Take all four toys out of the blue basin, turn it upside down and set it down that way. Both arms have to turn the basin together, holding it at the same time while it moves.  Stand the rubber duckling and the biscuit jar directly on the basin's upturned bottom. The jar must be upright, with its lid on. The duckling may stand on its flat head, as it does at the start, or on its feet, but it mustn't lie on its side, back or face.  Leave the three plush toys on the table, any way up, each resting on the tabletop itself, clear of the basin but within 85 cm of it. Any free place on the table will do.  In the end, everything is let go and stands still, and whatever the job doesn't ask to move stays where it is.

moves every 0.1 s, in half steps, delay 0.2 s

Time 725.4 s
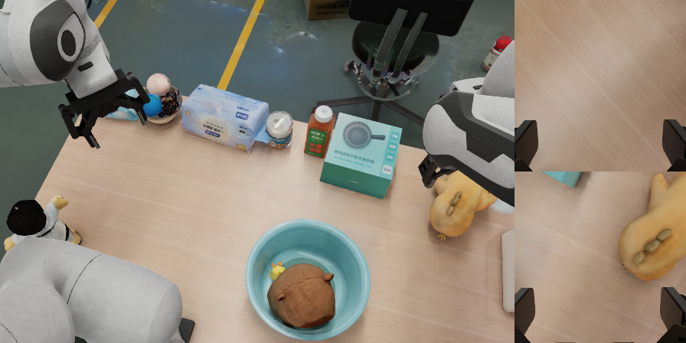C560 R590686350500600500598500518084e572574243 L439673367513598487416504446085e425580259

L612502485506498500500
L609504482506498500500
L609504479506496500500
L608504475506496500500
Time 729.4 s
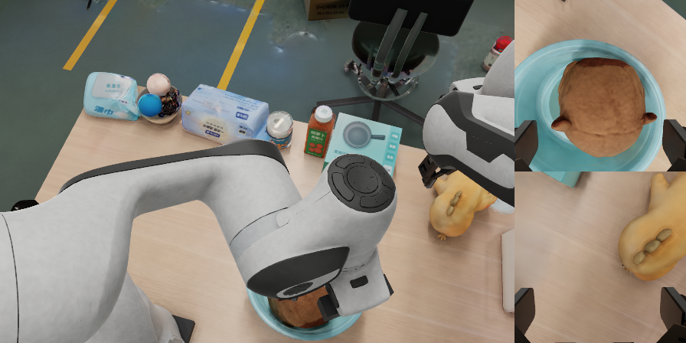C560 R590686350500600500598500518084e572574243 L525682299499600499406498466085e418582261

L498510483500492497500
L498508489500492497500e491508487
L499508490500492497500e491508487
L498508491502492496500
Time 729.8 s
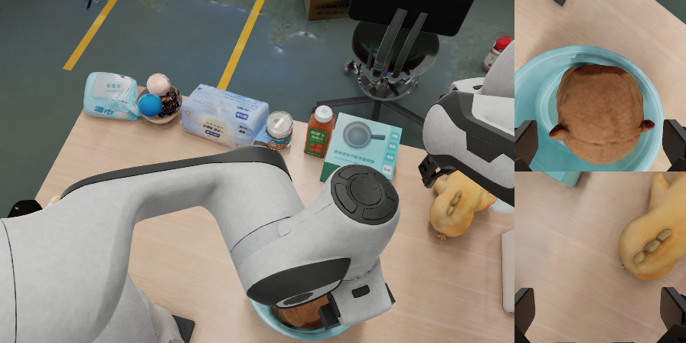C560 R590686350500600500598500518084e572574243 L525683297498600500406498467085e418582260

L498506494502492496500
L497506500502492496500
L496502501502494499500
L497500503
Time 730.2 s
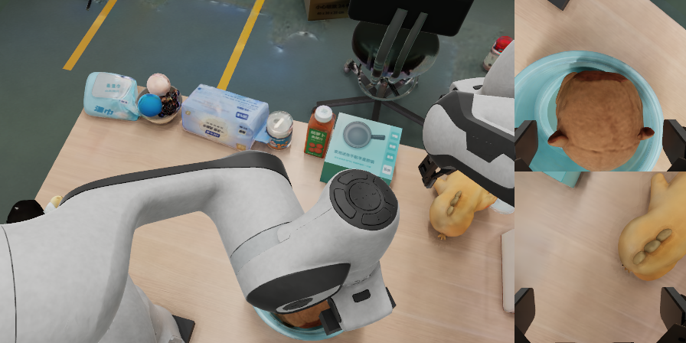C560 R590686350500600500598500518084e572574243 L525684295499600499406499465085e418582260

hold
hold
hold
hold
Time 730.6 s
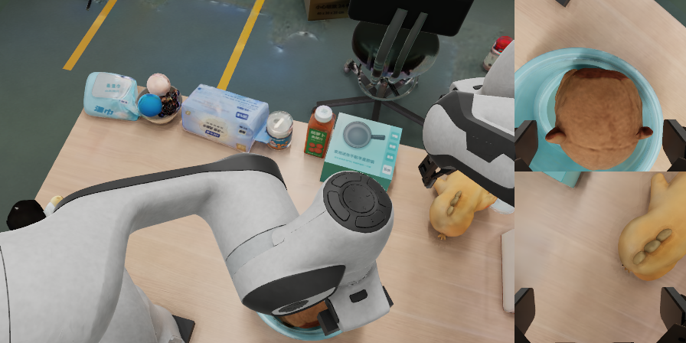C560 R590686350500600500598500518084e572574243 L525684296500600500407500463085e417583259

hold
L502522499
L502544499500498500500
L502566499
L502582499
L503566497
L506564498495500504500
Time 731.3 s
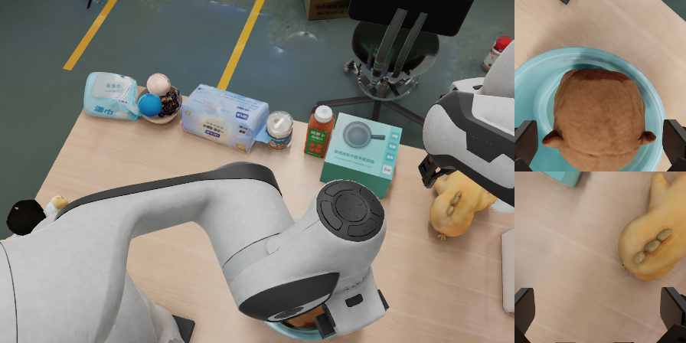C560 R590686350500600500598500518084e572574243 L524688296501600502408502462085e418583258

L509556495495500504500
L512554495494500502500
L510546494494500502500
L509542492494500502500
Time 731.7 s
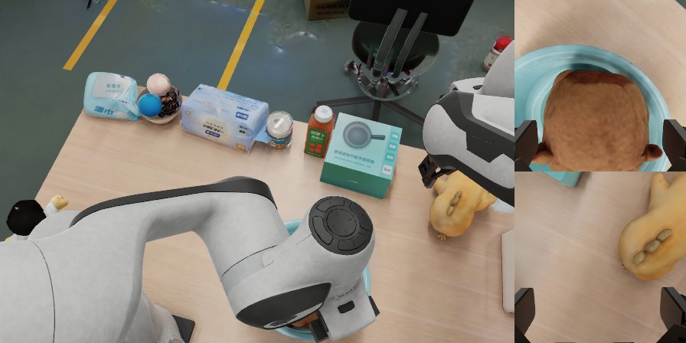C560 R590686350500600500598500518084e572574243 L524696297501600502408502462085e421581260

L509538492495500504500
L509536492
L509534492
L509534492
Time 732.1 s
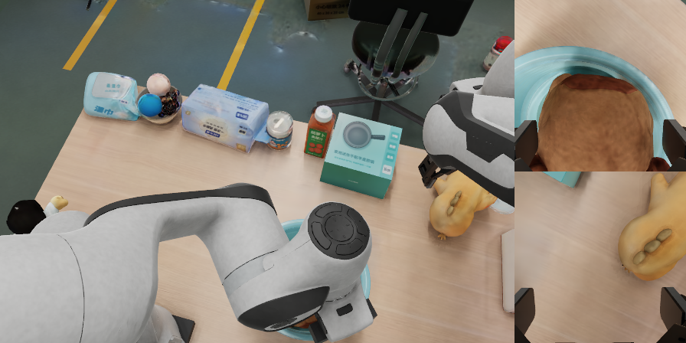C560 R590686350500600500598500518084e572574243 L524700297501600502408502461085e425579262

L508534493
L508532493
L508528493
L506522492e535490512
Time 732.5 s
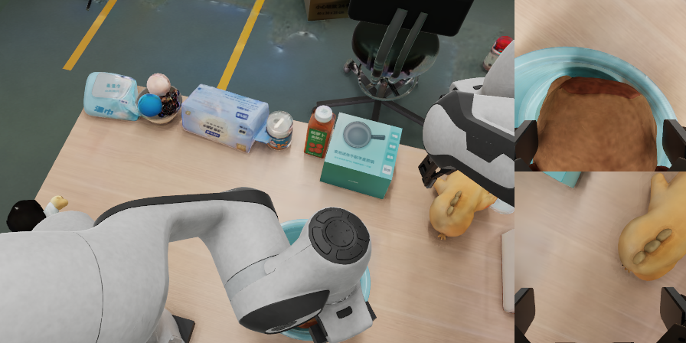C560 R590686350500600500598500518084e572574243 L524703297501600502408502461085e428578263

L506518492e530492511
L508516493
L508512493
L509512492496504501500
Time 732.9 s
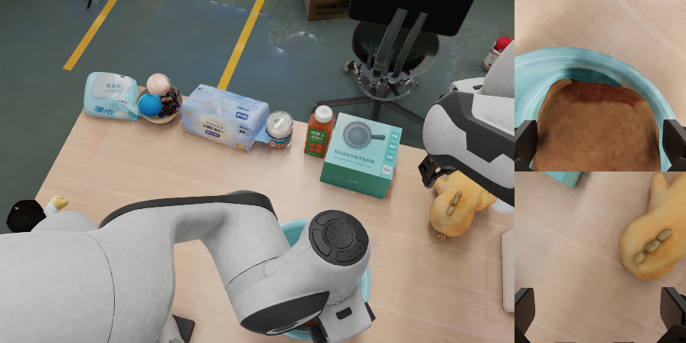C560 R590686350500600500598500518084e572574243 L524705297501600502408501460085e429578263

L509510492496504501500
L508508493496504501500
L508504493
L507502496
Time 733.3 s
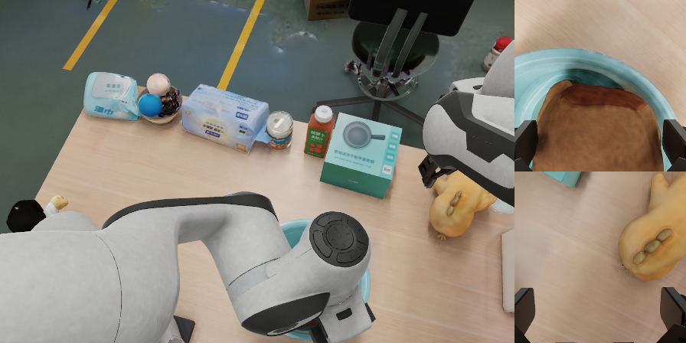C560 R590686350500600500598500518084e572574243 L524706296500600502408501460085e431578264

L504498499
L501496502
L498496504
L498496504
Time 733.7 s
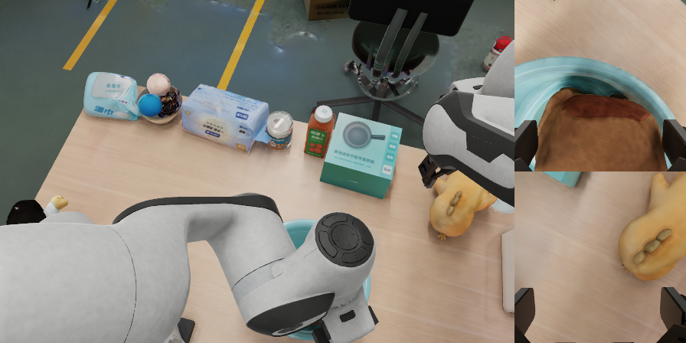C560 R590686350500600500598500518084e572574243 L525707295500600500408500462085e433577265

L498496504
L497496503
L497496503
L497496503
L498498501
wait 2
L497498500500500500460
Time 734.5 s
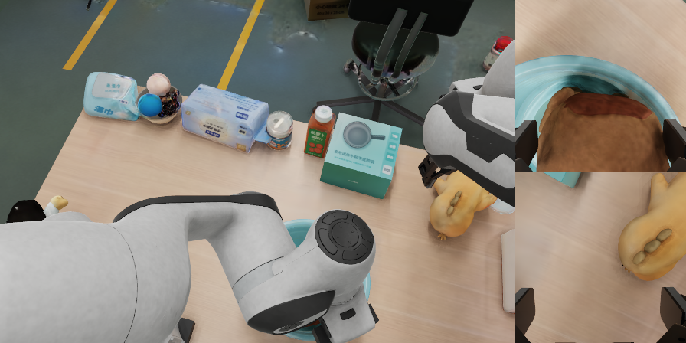C560 R590686350500600500598500518084e572574243 L525706296500600500408500462085e433577265

L497498500500500500460
L497498500500500500460
L497498500500500500460
L494500500500500500460
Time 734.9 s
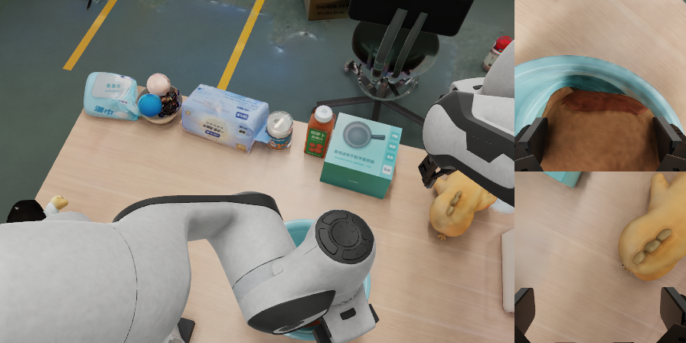C560 R590686350500600500598500518084e572574243 L525706296500600500408500461069e433577265

L494500500500500500460
L494500500500500500460
L494500500
L494500500
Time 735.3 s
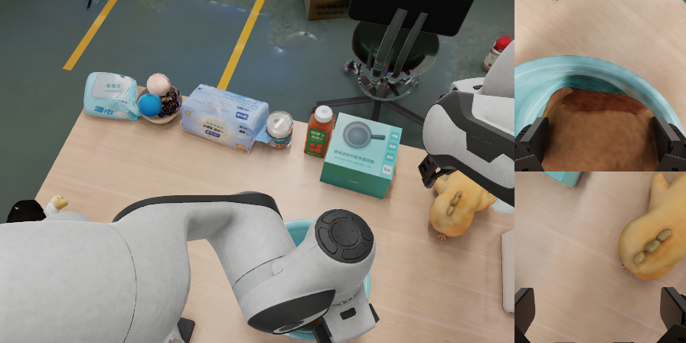C560 R590686350500600500598500518084e572574243 L525706296500600500408500462069e433577265

L496500498
hold
L499468498
L499438498
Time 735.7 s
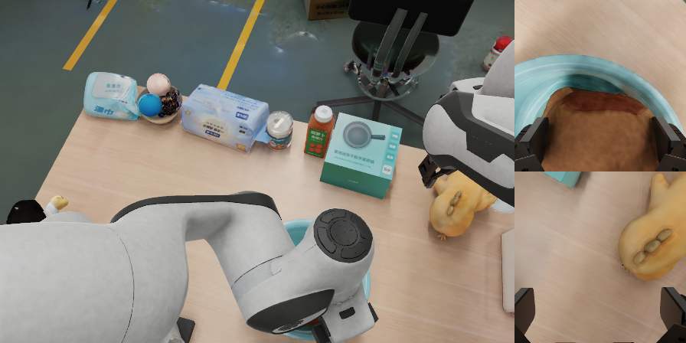C560 R590686350500600500598500518084e572574243 L525706296500600500408500461069e432577265

L502390499
L508352501
L511330504506502498490
L508322509509502498490
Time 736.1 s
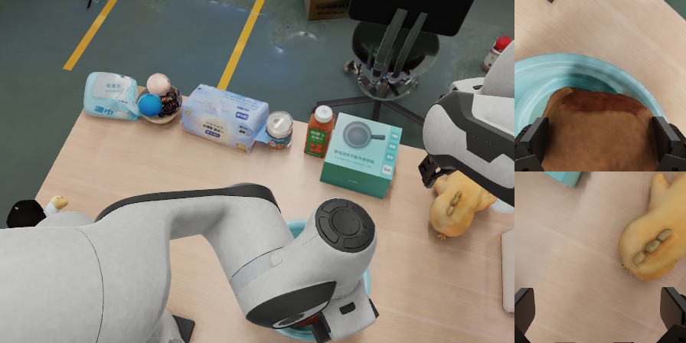C560 R590686350500600500598500518084e572574243 L524699295498600497408497461069e426579262

L506340513509500498490
L506362516508500501490
L506412519508498501490
L507454520508498503490
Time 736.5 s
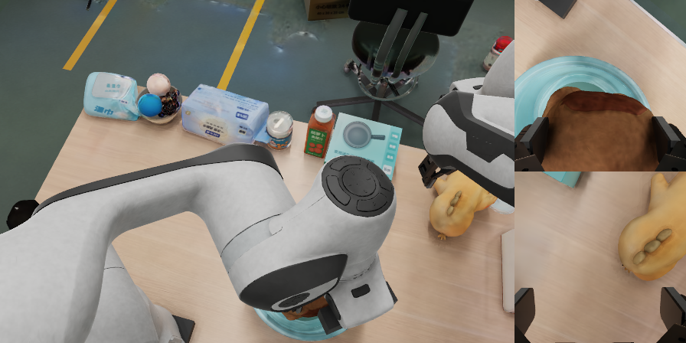C560 R590686350500600500598500518084e572574243 L524675293501600497407499462068e414586255

L507482520507496505490
L506496522507496505490
L506496522507496505490
L506496522507496505490
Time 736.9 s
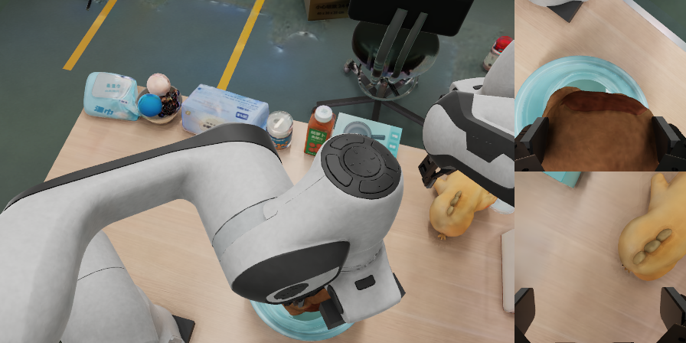C560 R590686350500600500598500518084e572574243 L524667293502600497407501463068e411588254

L509496519505496503490
L509496513503494503490
L511498506
L508500501
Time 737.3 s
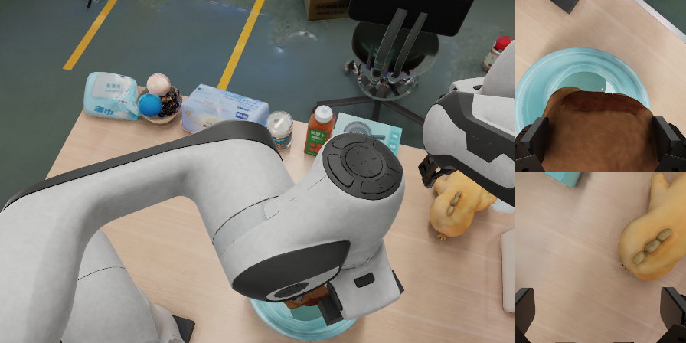C560 R590686350500600500598500518084e572574243 L524666295501600500407501463068e411588254

L506504498
L503504497
hold
hold
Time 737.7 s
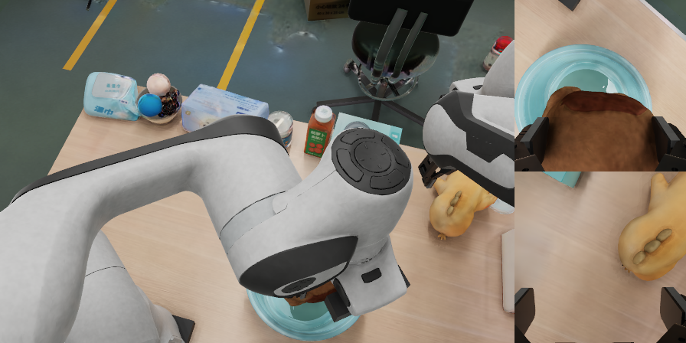C560 R590686350500600500598500518084e572574243 L525666296500600500408500461068e413587255

hold
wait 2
L490500525
L481500551502502499490
L474500576502504499490
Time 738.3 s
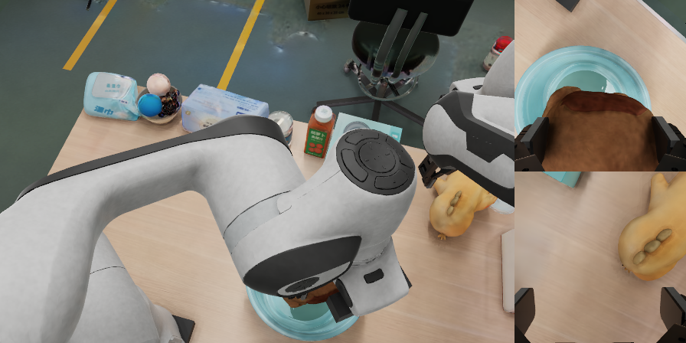C560 R590686350500600500598500518084e572574243 L525666296499600499408499461068e414586255

L468502591499506498490
L465506597497508497490
L465510597496510498490
L465512594497510497490
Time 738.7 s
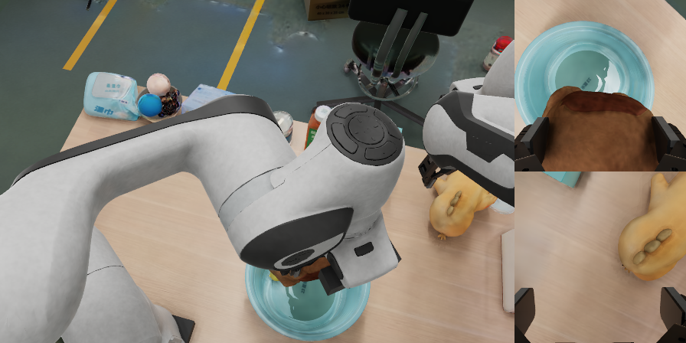C560 R590686350500600500598500518084e572574243 L522665306499600501408499461068e415586255

L470514593497512497490
R482506495498494507460 L467516590497512497490
R467512489495488512460 L464516590497512497490
R444520482490480522460 L460516588497510497490
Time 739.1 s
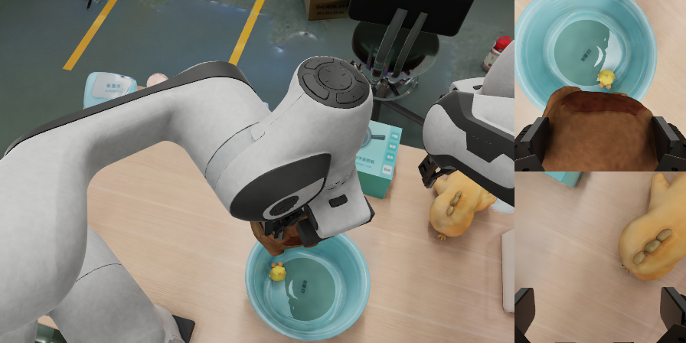C560 R589686350500600500598500519083e572574243 L517665320499600501407499462068e417585255

R429528477488474529467 L456518586497510497490
R422534472486472533480 L452518582497510497490
R422536472486472533494 L448520580497512497490
R422538472485472532500 L444520576497512497490
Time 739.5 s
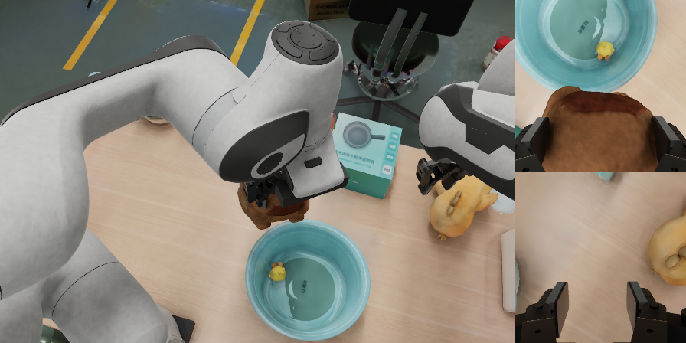C560 R580688347487599494594514530034e574574244 L509666335499600501407499465068e420583257

R422538472484470533500 L440522574497512497490
R422540472484470533500 L437522571497510497490
R427542474484470533500 L435524568499510496490
R439544479485474529500 L431524563499510496490
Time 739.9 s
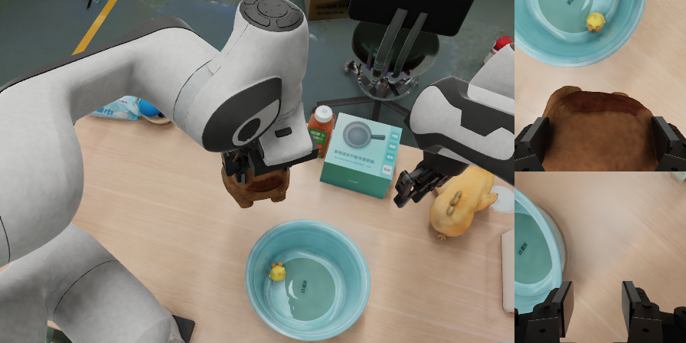C560 R569692343473595485586531541034e575574248 L502667345498600500406498467068e421582258

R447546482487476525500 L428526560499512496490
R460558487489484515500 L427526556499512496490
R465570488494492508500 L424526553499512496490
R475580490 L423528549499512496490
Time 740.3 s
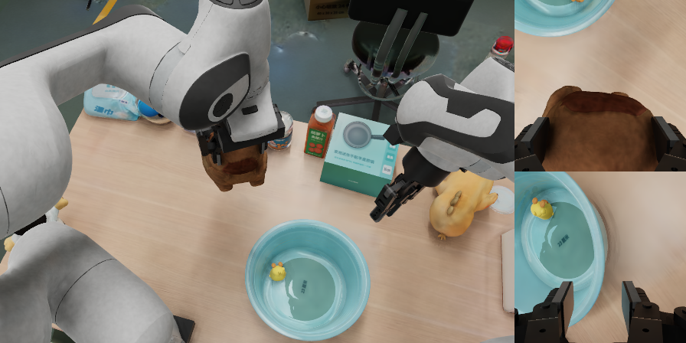C560 R558698339462589475573546550034e575573256 L491669355498600500405498468068e422581259

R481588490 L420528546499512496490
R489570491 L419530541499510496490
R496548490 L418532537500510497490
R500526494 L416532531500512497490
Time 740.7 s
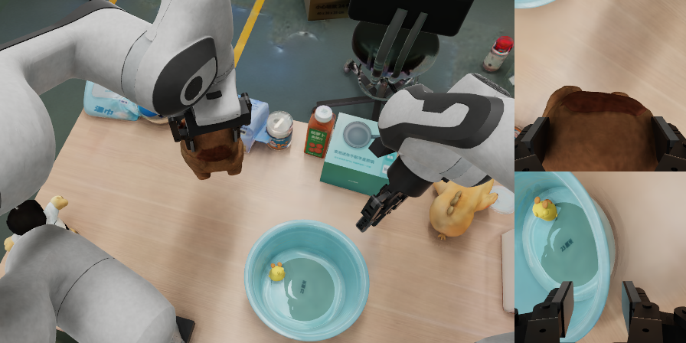C560 R554707337460587471570550551034e572573264 L479671362498600500404498471068e423581260

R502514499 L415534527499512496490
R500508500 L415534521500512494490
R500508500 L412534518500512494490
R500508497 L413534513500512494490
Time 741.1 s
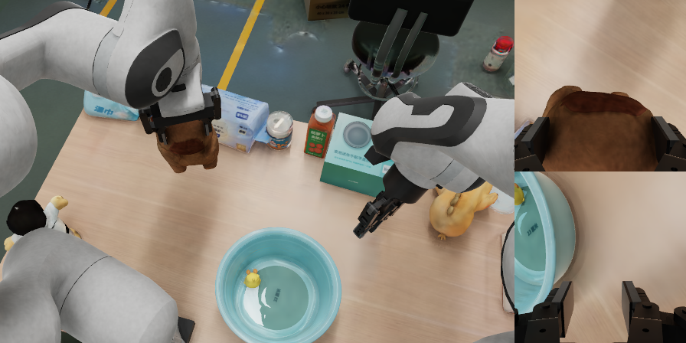C560 R553710337460587470570549551034e570574268 L465674368498600500404498473068e424581260

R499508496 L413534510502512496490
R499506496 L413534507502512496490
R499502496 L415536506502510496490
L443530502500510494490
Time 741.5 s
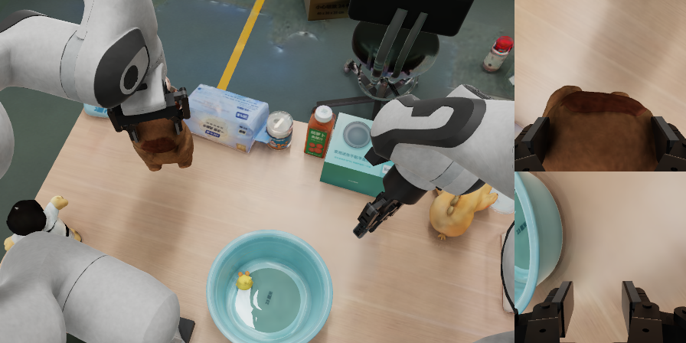C560 R553711337460587472571549551034e570574268 L451677370498600499403498475067e424581259

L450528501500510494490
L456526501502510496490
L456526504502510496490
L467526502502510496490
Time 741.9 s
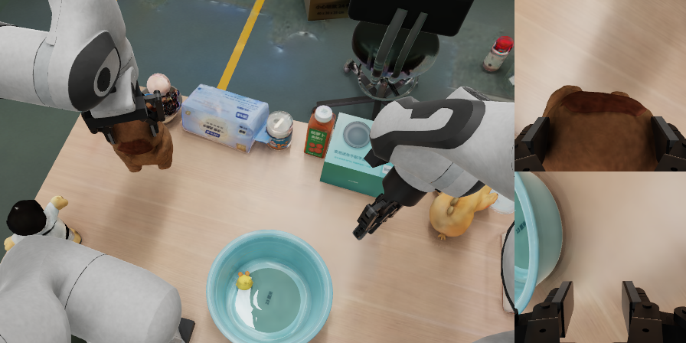C560 R553712336460587472571549551034e570574268 L440680371498600499403498476067e424581258

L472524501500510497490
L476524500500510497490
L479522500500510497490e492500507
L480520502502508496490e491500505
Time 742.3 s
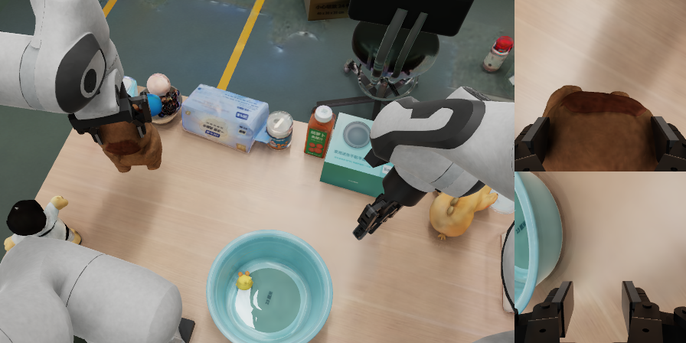C560 R553712336460587472571549551034e570574268 L434681372498600500403498477067e424581258

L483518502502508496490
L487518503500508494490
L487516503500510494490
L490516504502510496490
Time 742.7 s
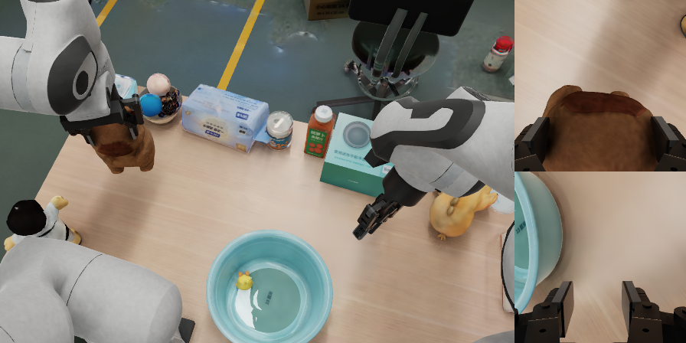C560 R553712336460587472571549551034e570574268 L430683372498600499403498477067e424581259

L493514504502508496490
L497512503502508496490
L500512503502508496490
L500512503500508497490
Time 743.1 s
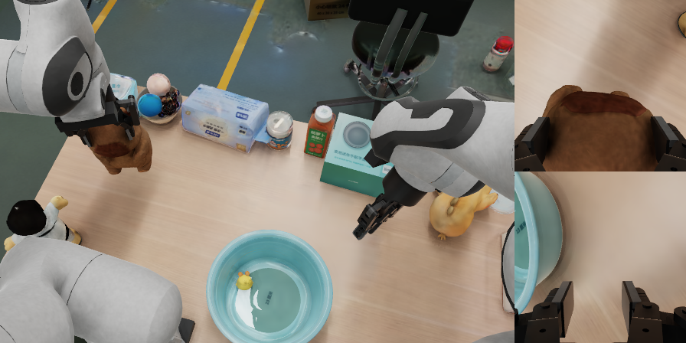C560 R553712336460587472571549551034e570574268 L429683372499600499402498478067e423581259

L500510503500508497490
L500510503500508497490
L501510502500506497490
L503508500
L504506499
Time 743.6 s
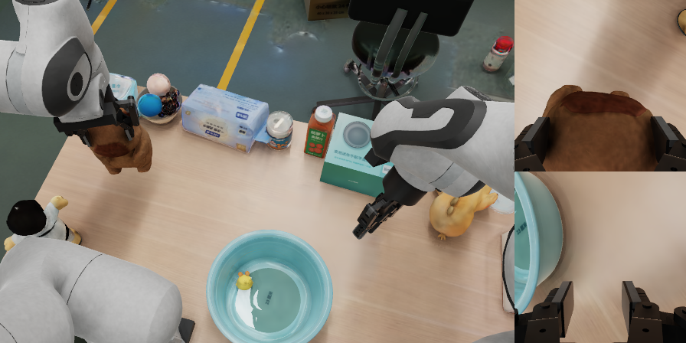C560 R553711336460587472571549551034e570574268 L428684372499600500402499480067e423581259

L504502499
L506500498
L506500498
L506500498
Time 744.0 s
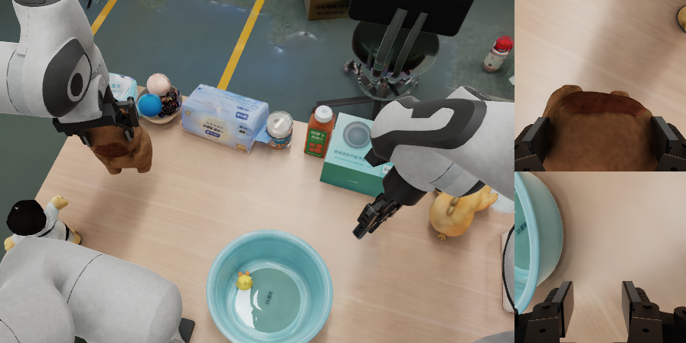C560 R553711336460587472571549551034e570574268 L428685372499600499402499482067e424580260

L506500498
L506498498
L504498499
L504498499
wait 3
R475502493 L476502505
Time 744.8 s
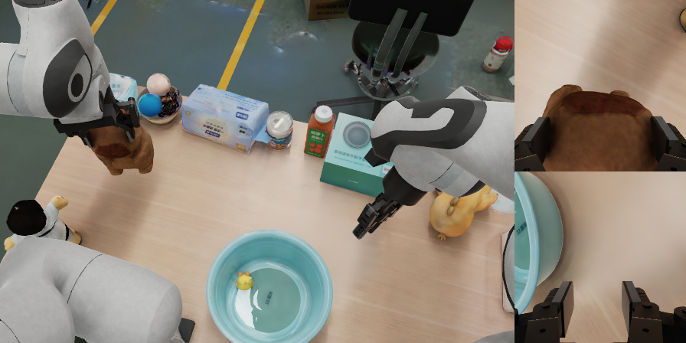C560 R553712336460587472571549551034e570574268 L428685372500600499402500481067e423581260

R451504487499498498500 L451504511502504499490
R425504481499496498500 L424508516
R405504480 L407510521500506503490
R401504481502500499500 L395512526498506504490
R405504482 L390514530497508508490
R434504489 L390516532495508510490
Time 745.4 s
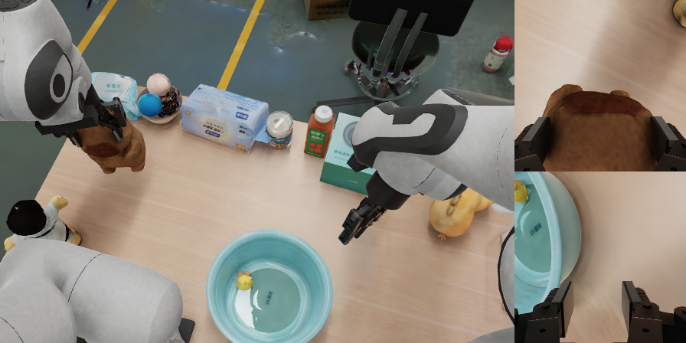C560 R544712333461587469569550553034e569574268 L421686373504600502402504483067e423580260

R462502496 L390518532494508511490
R486500502502506499500 L389522531494508511490
R494498505503506500500 L392524531494508511490
R494498505503506500500 L400540529495508510490
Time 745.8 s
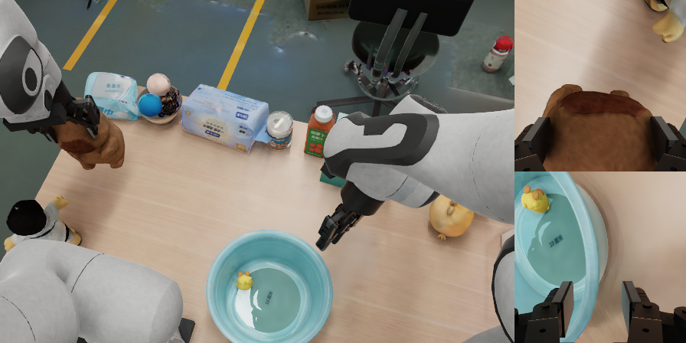C560 R535713331462587468568549555034e568573267 L408687376505600502401505486067e423579266

R495498504 L416550528495506510490
R496500501 L443544523494504508490
L468548518492502507490
L485546516494502505490
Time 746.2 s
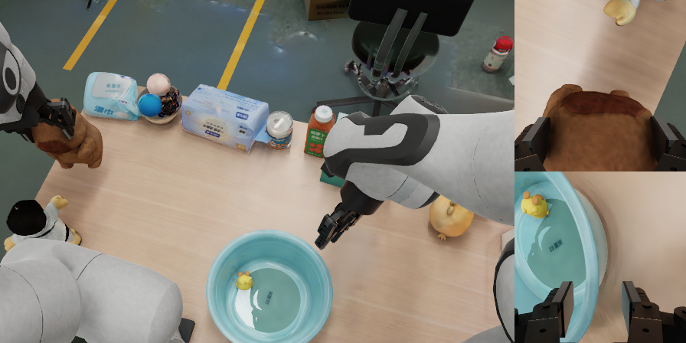C560 R534713332462587470569549554034e568573267 L394692379503600503401503489066e423577274

L489546515494502505490
L491542511495502504490
L492540507495502504490
L494536505
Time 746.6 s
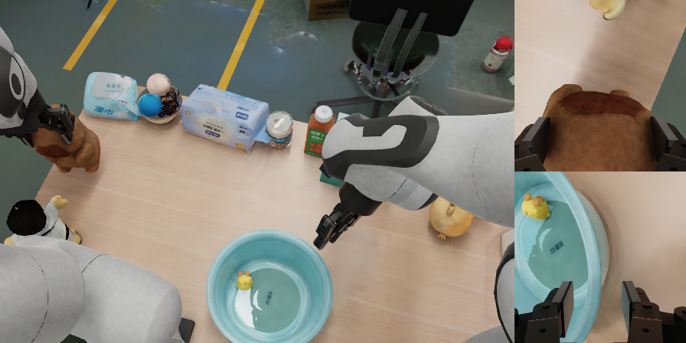C560 R534713331461587470569549554034e568573266 L392698380501600502401502489066e424575281

L497532505
L497530505
L497528505
L497528505
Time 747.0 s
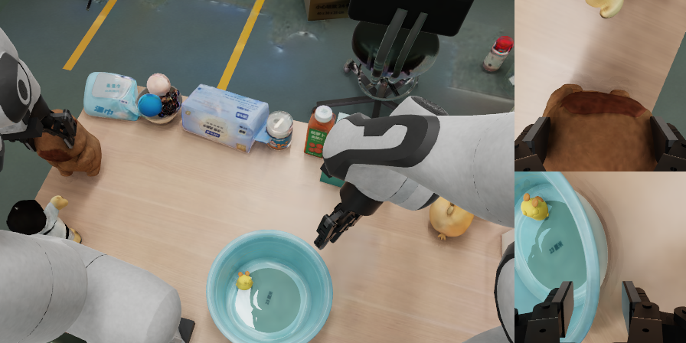C560 R534713331461587471569549553034e568573266 L392702380501600502401501489066e425575286

L498522504
L498518504
L498512504
L497510505e496502517
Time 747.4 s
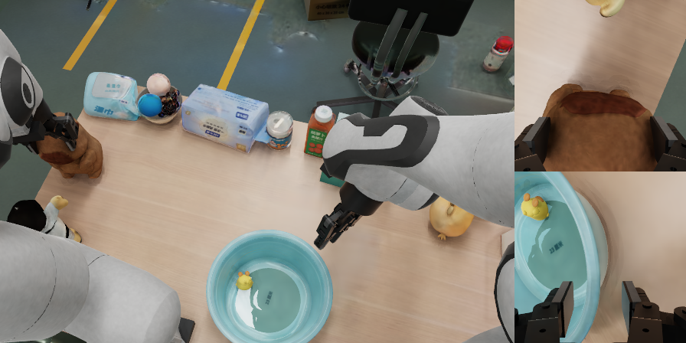C560 R534713331461587471569549553034e568573266 L392704380501600501401501489066e426575289

L497508505
L497508505
L495504504
L494502502
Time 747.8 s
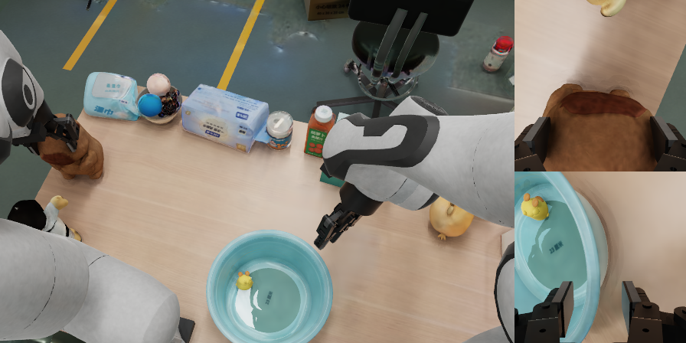C560 R534713331461587471569549553034e568573266 L392705380502600501401502489066e425575290

L493502501
L493502498
L492502497
L493502495
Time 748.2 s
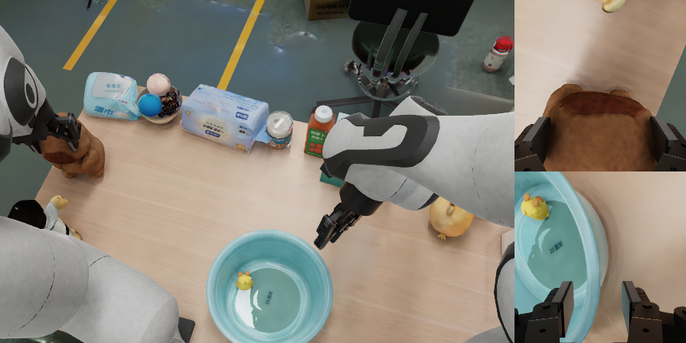C560 R534713331461587471569549553034e568573266 L392706381501600501400501490066e425575291

L496502495
L499502496
L502502496
L502502496
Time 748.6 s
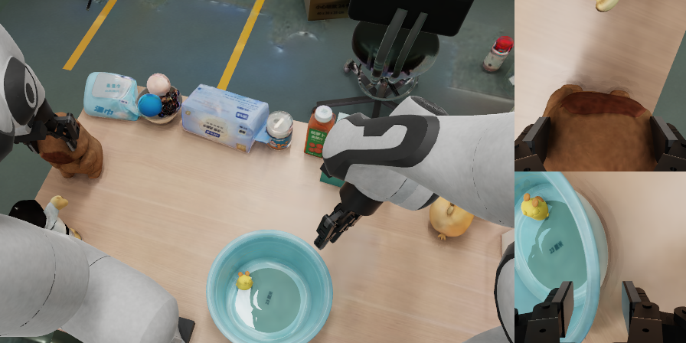C560 R534713331461587471569549553034e568573266 L391706381500600501400500491066e425575291

L502500496
L503500497499498498519
L503500497499498498519
L503500497499500498519
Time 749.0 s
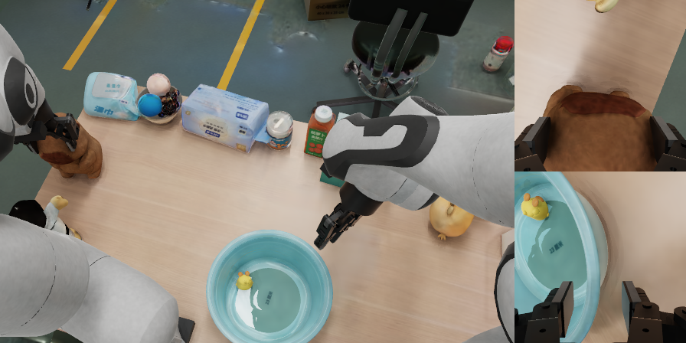C560 R534713331461587471569549554034e568573266 L391706381500600500400500490066e425575291

L502500499500500500514
L503498503
L503496503
L504496505
